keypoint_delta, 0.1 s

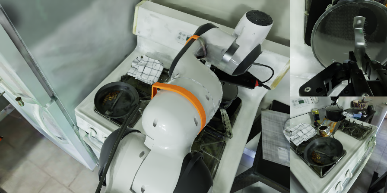R 327 611 526, 8 98 20, -94 1 35, 16. Camera 797, 0 81 59, 100 -1 0

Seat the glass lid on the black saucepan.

R500500500485500506515500495
